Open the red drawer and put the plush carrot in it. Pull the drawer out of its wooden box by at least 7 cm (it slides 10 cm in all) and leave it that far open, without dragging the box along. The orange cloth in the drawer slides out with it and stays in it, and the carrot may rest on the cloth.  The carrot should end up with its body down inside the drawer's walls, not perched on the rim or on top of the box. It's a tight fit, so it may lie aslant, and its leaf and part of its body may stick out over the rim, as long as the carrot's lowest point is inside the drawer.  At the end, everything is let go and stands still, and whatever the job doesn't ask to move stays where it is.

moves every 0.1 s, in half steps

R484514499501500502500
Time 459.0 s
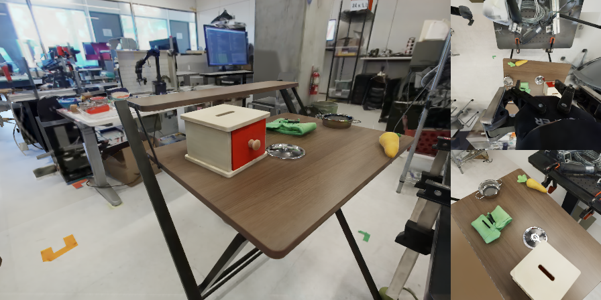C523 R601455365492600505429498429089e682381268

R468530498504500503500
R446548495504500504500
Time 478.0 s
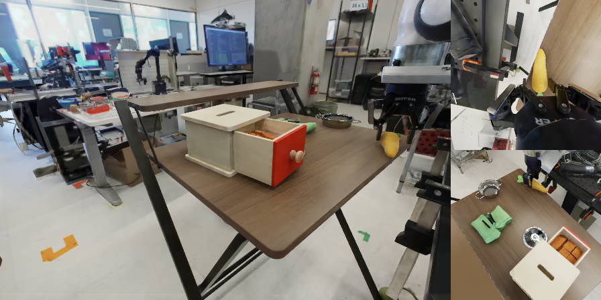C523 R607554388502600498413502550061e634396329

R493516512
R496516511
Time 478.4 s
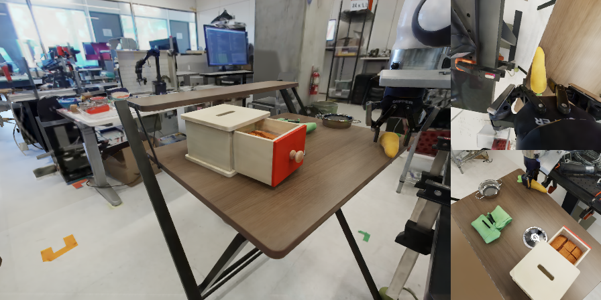C523 R606556390501600500413501550061e634398331

hold
hold
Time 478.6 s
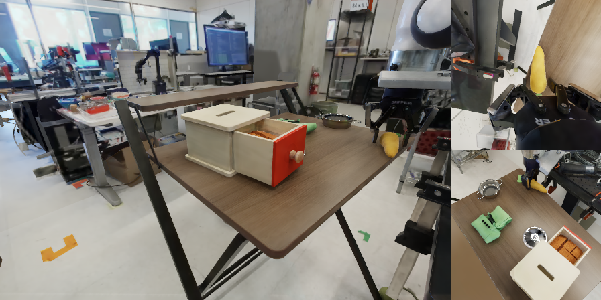C523 R606557390500600500413501550061e633398331

R499496498
R501496497
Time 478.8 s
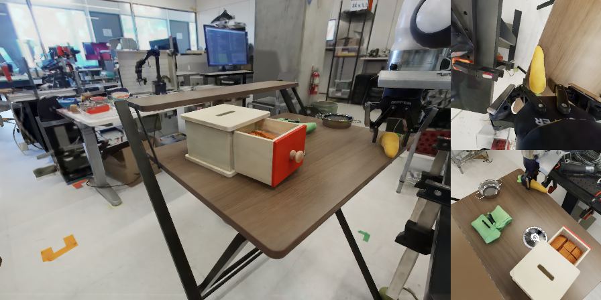C523 R606557390500600500413500550061e633398331

R501496497
R501496497
R501496497
R501496497
R501496497
R501496497
R501496497500500500460
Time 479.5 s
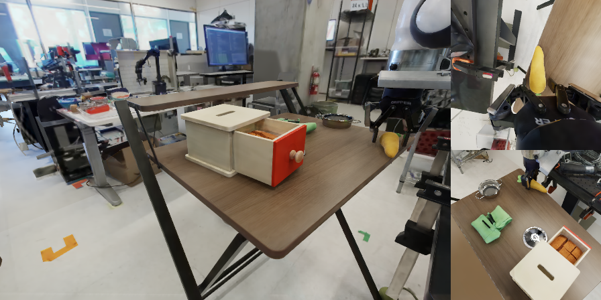C523 R606557390500600500413500550059e633398331

R501496497500500500460
R501496497500500500460
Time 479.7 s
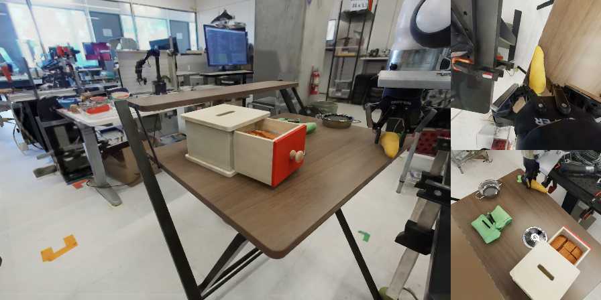C523 R606557390500600500413500550043e633398331

R501498497500500500460
R503498496500500500462
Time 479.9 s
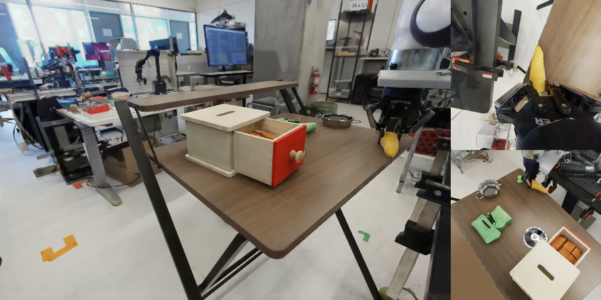C523 R606556390500600500413500550032e634398331

R502498495500500500469
R502500495500500500469
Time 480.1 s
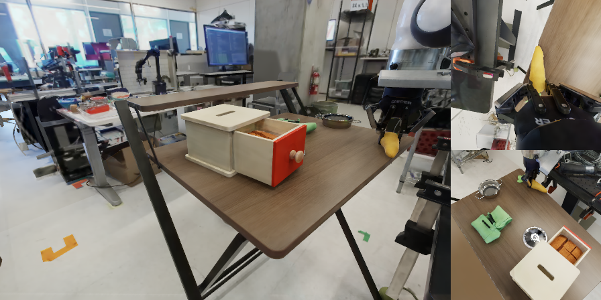C523 R606556390500600500413500550032e634398331

R501500497500500500469
hold
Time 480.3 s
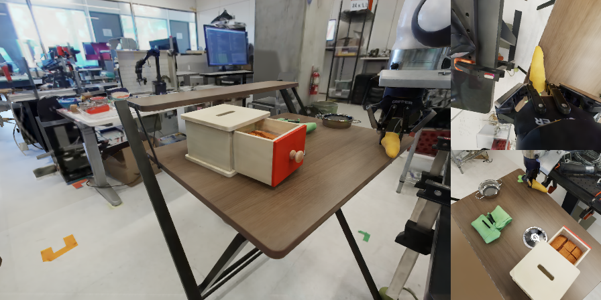C523 R606556390500600500413500550032e634398331

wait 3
R493484490
R488466479
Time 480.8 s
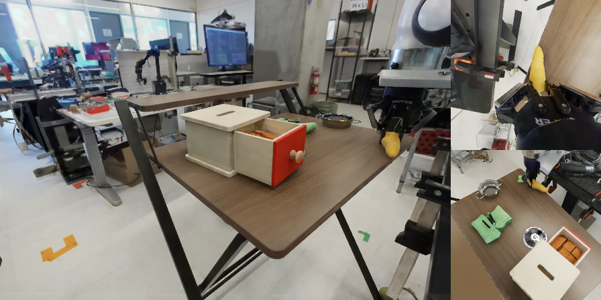C523 R606556389500600500413500550032e634397330

R473438464
R463414453501502497490
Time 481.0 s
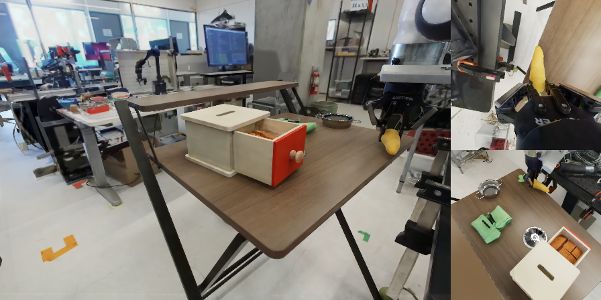C523 R604552388499600501413499549032e634395327

R451392451504506494490
R442376455507510492490
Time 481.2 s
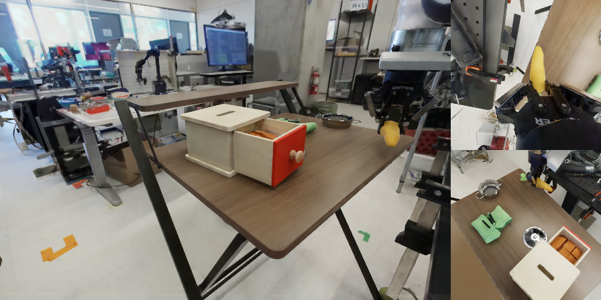C523 R599545385500600502413499549032e635391321

R436370460509512491490
R433370464511514490490
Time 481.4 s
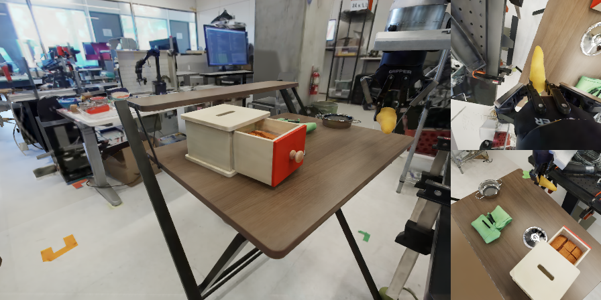C523 R593536382501600504414499551032e638387314

R426382468512516488490
R419392471512518488490
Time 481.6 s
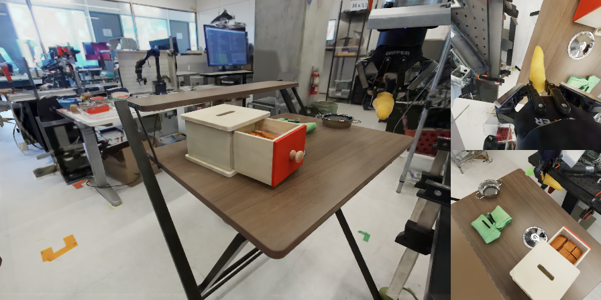C523 R586527378503600507415499553032e641384308

R414420480512518488490
R413444492513516487490
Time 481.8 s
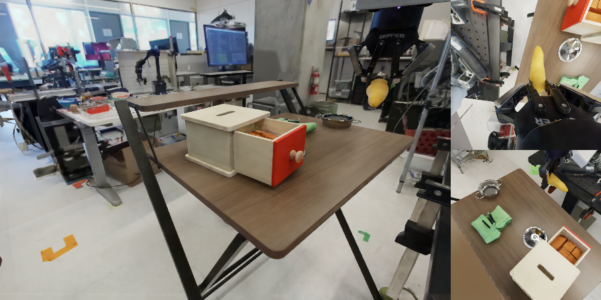C523 R579520376504599509417499556032e643382305

R416464497513514487490
R413484501513514485490
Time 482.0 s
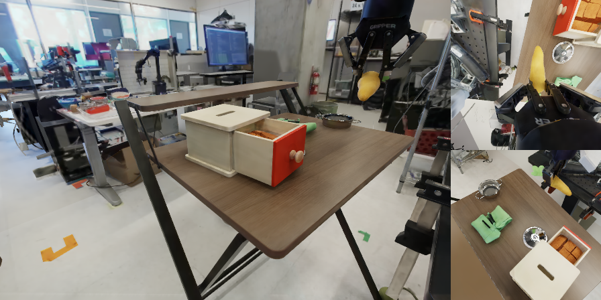C523 R573517374506599512418498557032e642382304

R410498502511514486490
R406508504513514485490
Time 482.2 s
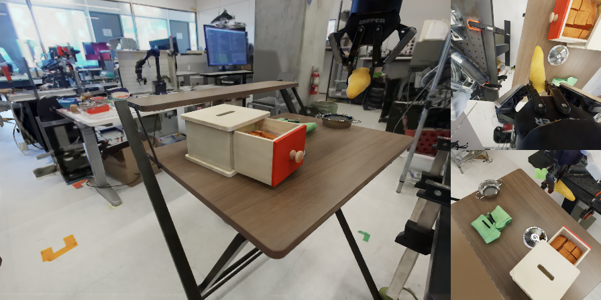C523 R567515372508599513419498559032e639383304

R401514507513514485490
R399516508513514485490
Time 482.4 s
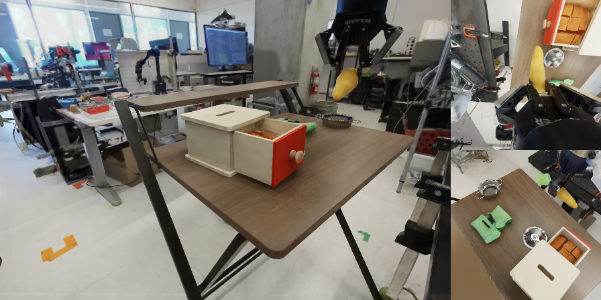C523 R560515370510598515421499561032e635385304

R397516509513514485490
R397518509514514484490
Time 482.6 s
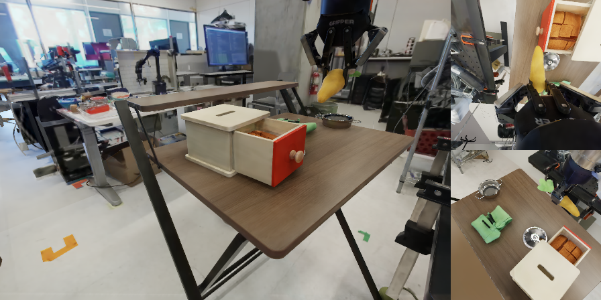C523 R553516369512598516422499563032e630387305

R395518509514514484490
R397518509514512484490
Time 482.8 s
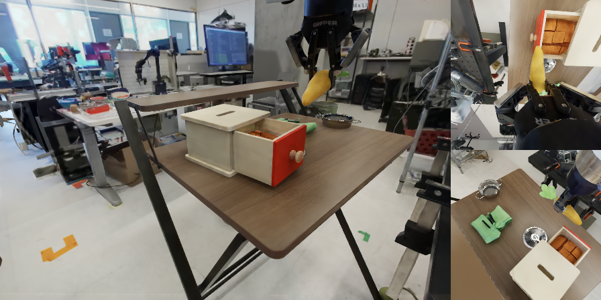C523 R546516368515597518424500565032e625389305

R405528511513512487490
R418536514512510488490
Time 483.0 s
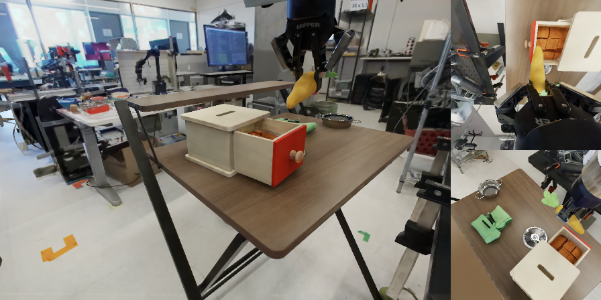C523 R539517367517597519425500566032e620392305

R433540518513510489490
R446538518511508490490
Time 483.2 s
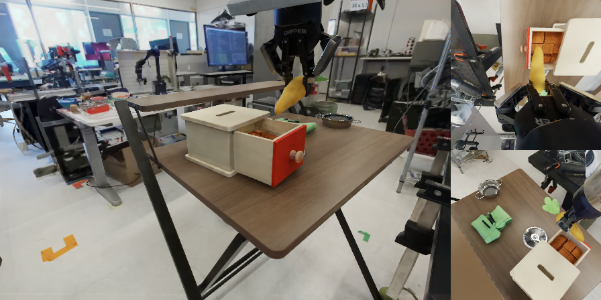C523 R535519366518596520426500567032e616395306

R462530519509506491490
R473528518509506491490
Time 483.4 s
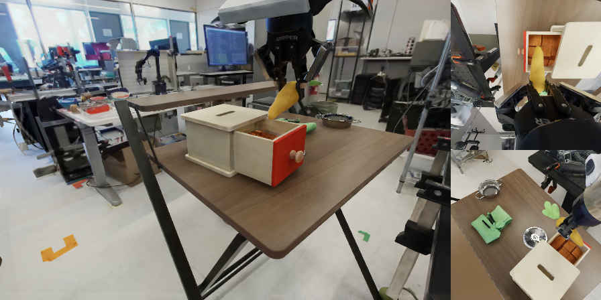C523 R532521366519596520426500567032e613397306

R479526517507506492490
R481526516508506494490
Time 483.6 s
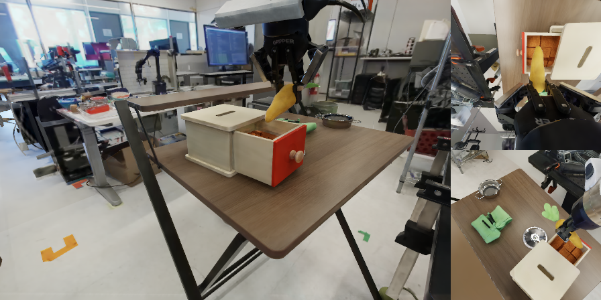C523 R532522367519596521426500567032e612398306

R482528513506504495490
R483528511506504495490
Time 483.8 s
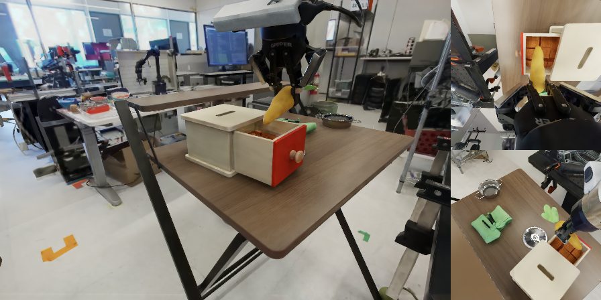C523 R531523367520596521426501567032e611399307

R483530511506504495490
R483528511506504495490
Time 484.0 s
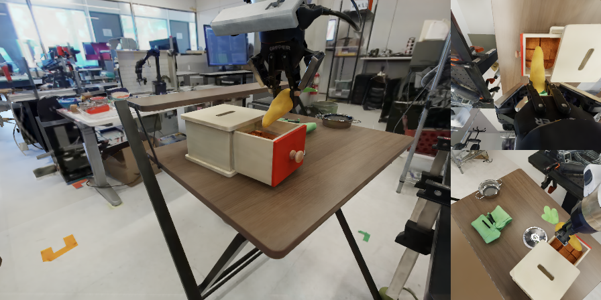C523 R530524367520596521426501567032e610400307

R484524512507504496490
R487518513507504496490
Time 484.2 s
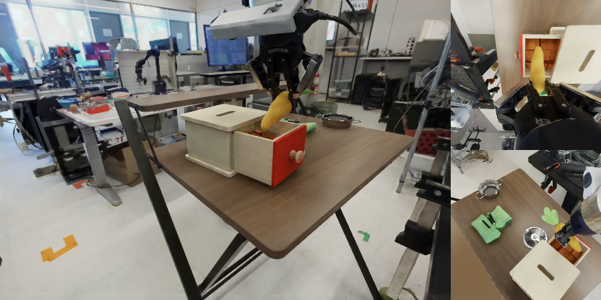C523 R530525367520596521426501567032e609401307

R488514512507504496490
R488512512507504496490
